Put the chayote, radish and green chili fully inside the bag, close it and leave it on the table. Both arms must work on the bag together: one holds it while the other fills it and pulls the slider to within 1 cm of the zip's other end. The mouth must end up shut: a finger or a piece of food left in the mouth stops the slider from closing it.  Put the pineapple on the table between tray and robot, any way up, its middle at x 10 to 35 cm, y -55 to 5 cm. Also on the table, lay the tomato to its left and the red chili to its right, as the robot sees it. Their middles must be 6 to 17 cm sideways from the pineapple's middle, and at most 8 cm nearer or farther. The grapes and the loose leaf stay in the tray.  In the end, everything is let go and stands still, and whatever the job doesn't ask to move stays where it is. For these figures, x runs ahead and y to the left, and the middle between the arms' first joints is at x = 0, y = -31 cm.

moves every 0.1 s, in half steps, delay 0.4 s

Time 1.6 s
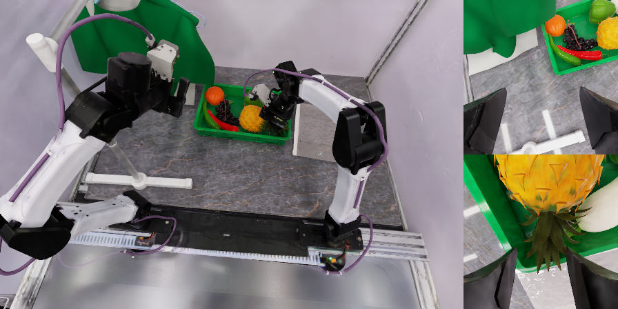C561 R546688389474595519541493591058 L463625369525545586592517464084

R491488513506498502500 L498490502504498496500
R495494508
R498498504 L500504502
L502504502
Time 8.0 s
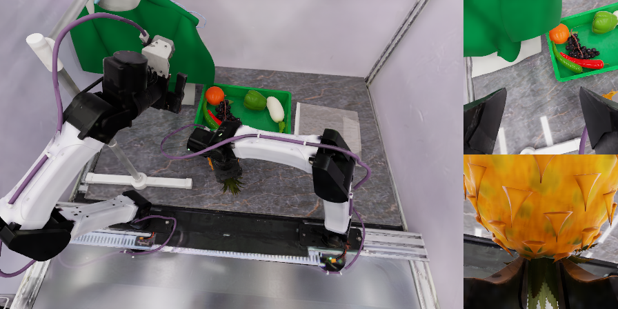C561 R502688332503597526596490524026 L462622371523540588594515468084

R492522521518506503490
R492516521518504503490
R494508521518504501490
R497504518516504501490
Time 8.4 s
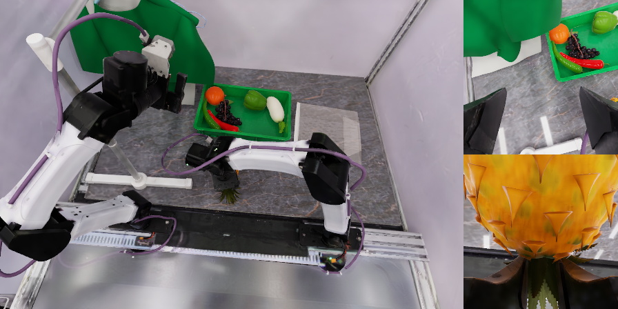C561 R501697329506596527598490516026 L462622371523540588594515468084

R499502516516504499490
R501502514514502499490
R503502514514502497490
R503502512514502497490
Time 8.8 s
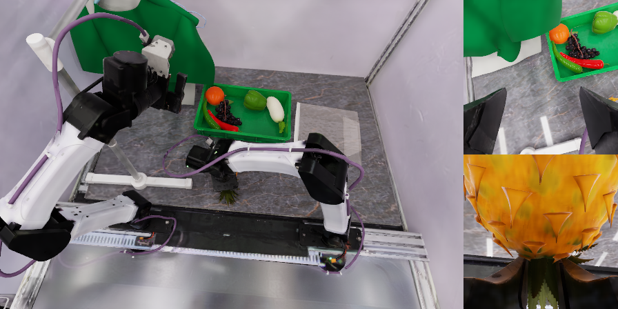C561 R500699329504596529599491514026 L462622371523540588594515468084

R503500512512502497490
R503498510510502497490
R503496510508502499490
R502496506
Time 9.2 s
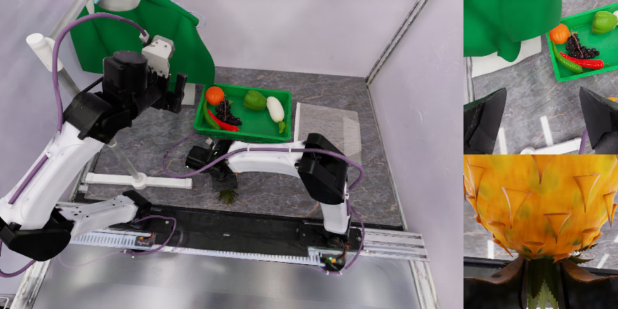C561 R500699330504595530599492514026 L462622371523540588594515468084

R502496502
R500494500
R498494500
R498494500
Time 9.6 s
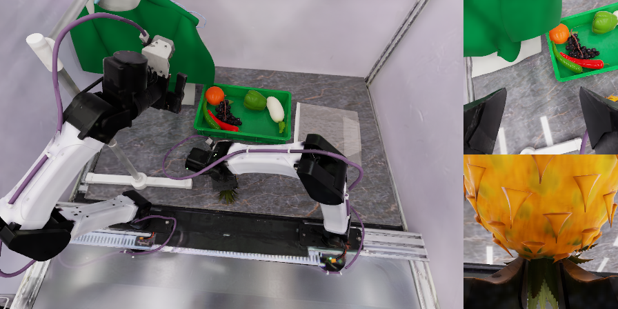C561 R500700331505594534599490512026 L462622371523540588594515468084

R498494500
R498494500
R498494500
R498494500
R498494500
R498494500
R498494500
R498494500
R498494500
R498494500
R498494500
R498496498
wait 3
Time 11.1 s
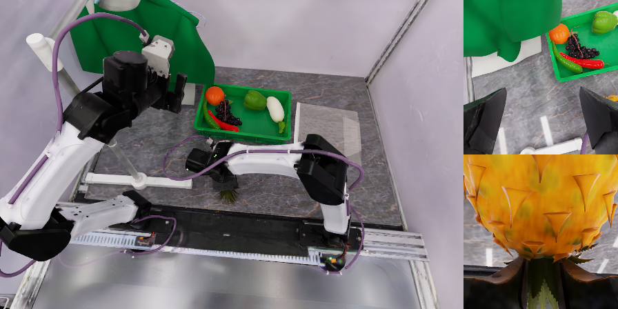C561 R501700331506593535599490512026 L462622371523540588594515468084

R500500498498500500524 L498486506502498502500
R500500498498500498524 L495472512504496502500
R500500498498500498522 L492452523506492502500
L486438529508490503500
R498484496 L485436533508488505500
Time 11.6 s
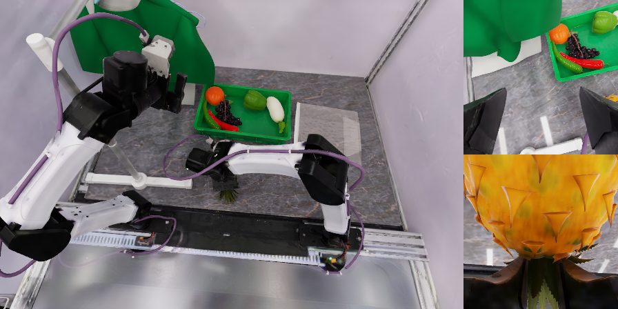C561 R500699331505593536599490512026 L462622371523540588594515468084

R498468494 L480438532507486510500
R488438495502502500500 L480454526505488510500
R482418495504504500500 L482466521503488510500
R462396505512508499500 L483488511501492508500
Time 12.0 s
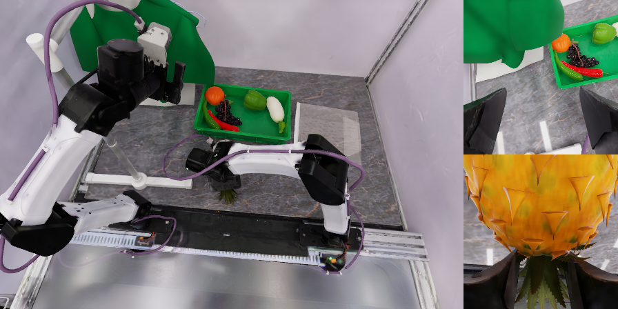C561 R500699332505593536599490512049 L462615374522536590595515471084

R451390518520512496500 L488496507499494508500
R459408543522514494536 L490502505498496506500
R477444562519514488536 L490502503498496506500
R519494597511508491526 L492502505498496506500
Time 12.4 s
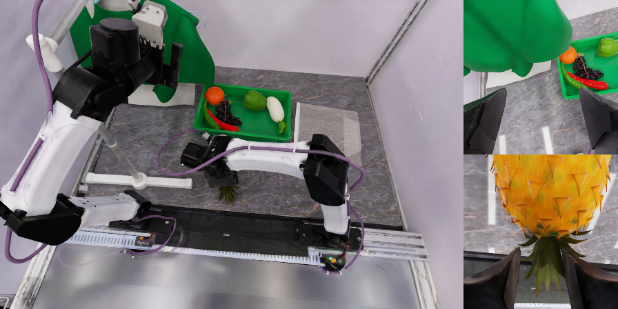C561 R496690332503593536599492512049 L460606377518533593596516476084

R544518625508500501500 L494502504498496506500
R565536662505492516500 L494500504
R559532674504482532500 L496500502
R532518676508472548500
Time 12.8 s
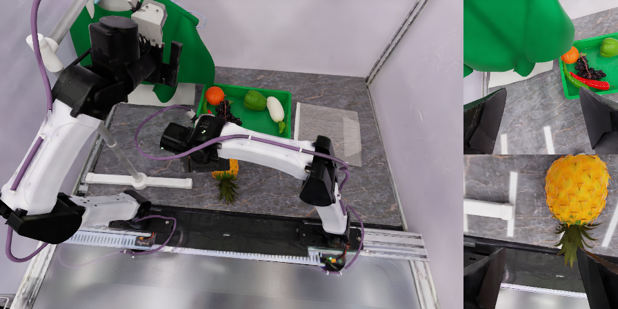C561 R485670337495589546600501508084 L460606378517533593596517476084

R509512676510464555500
R493516675516460553500
R489522675518460549500
R480526678525462544500
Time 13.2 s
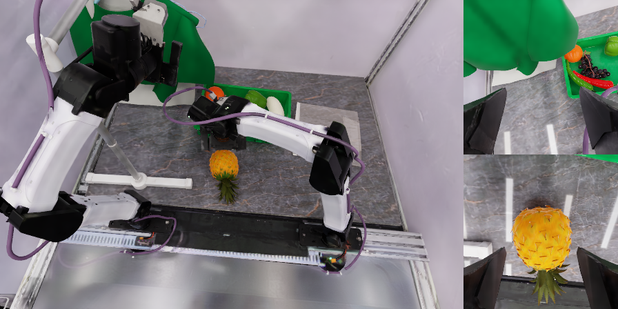C561 R499675359495589546600503505084 L459606378515534593596519478084

R474540681529462538500
R462536685537466533500
R454518690547470533500
R446506679557472532500
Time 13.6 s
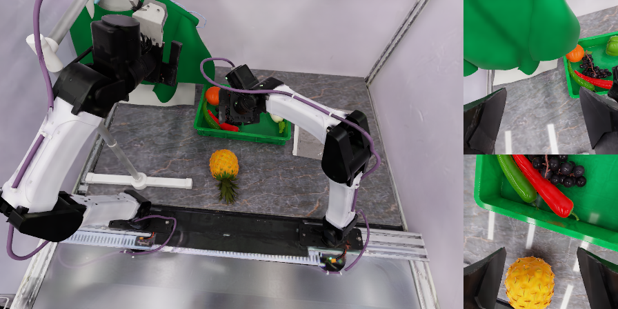C561 R505675386471582549596525515084 L459606378514534593596520478084

R442504665561474531500
R435518619563476531500
R430528582563478531500
R438524549554482526500
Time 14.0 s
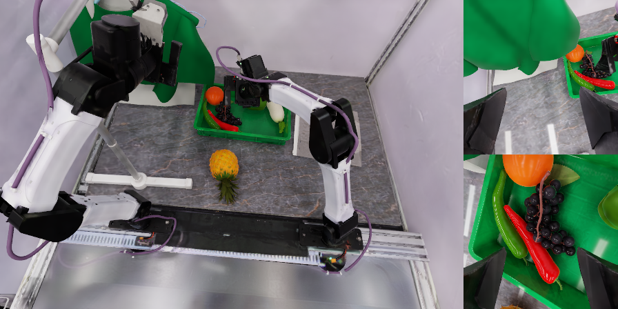C561 R505682412456571555590534528084 L459606378514534593596520478084

R450520530544486523500
R459512519531488516500
R469508510523490512500
R476512506515492509500
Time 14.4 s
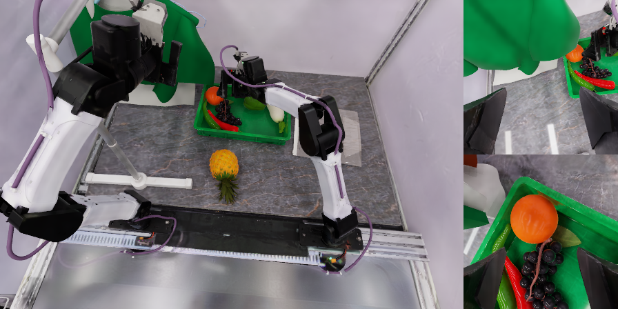C561 R499686428444551566583536543084 L459606378514534593596520478084

R484522501508492505500
R488530499504492504500
R488534497502492502500
R490534497502494502500
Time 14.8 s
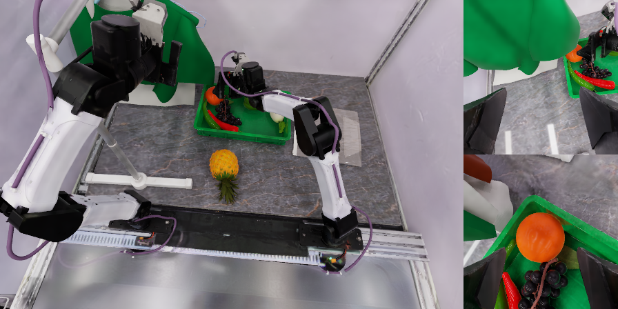C561 R495685432440537571580535549084 L459606378514534593596520478084

R494526496
R496508498
R494488502
R496482504
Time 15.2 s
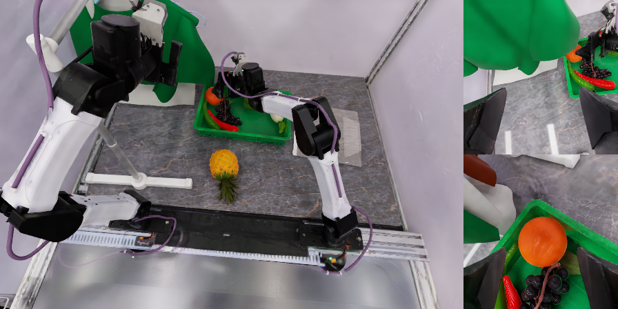C561 R494686432438535570578535552084 L459606378514534593596520478084

R498486502
R500490502
R500492502
R500492502
